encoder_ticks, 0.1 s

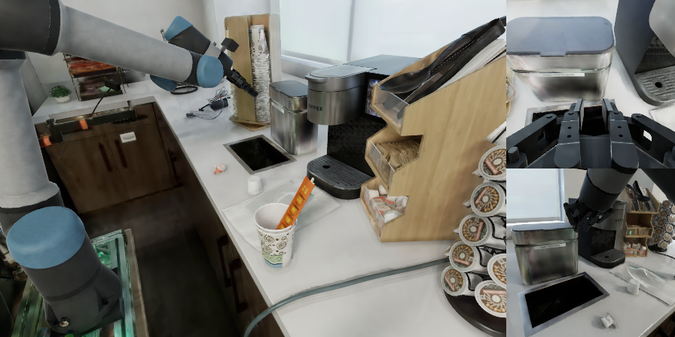R joints -156 -80 104 -154 -111 23, 584 304 255, 69 -9 -71, -13 -99 0, 24. Camera 211 -548 497, 33 80 -50, 90 -43 -9
269,1140,3233,291,782,2311,24

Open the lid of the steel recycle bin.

270,1147,3226,291,781,2311,0
